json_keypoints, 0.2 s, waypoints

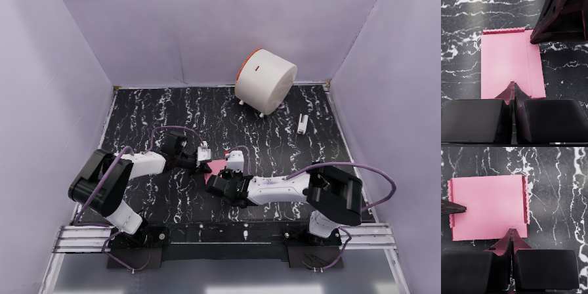R 210 -24 44, 79 2 -61, 4 -100 1, 0. L 244 62 45, 1 -88 -47, -100 -1 0, 0. Camera -127 16 856, 51 0 -86, -1 -100 0
{"right": {"points": [115.1, -26.9, 117.9, 209.6, -14.1, 44.3, 210.3, -34.1, 44.5]}, "left": {"points": [243.1, 167.7, 101.1, 234.3, 61.7, 44.5, 254.3, 62.0, 44.5]}}

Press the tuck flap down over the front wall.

{"right": {"points": [113.2, -32.6, 111.5, 206.8, -20.1, 36.9, 207.7, -40.1, 37.3]}, "left": {"points": [242.0, 166.8, 100.9, 232.4, 61.2, 43.8, 252.4, 61.5, 43.4]}}
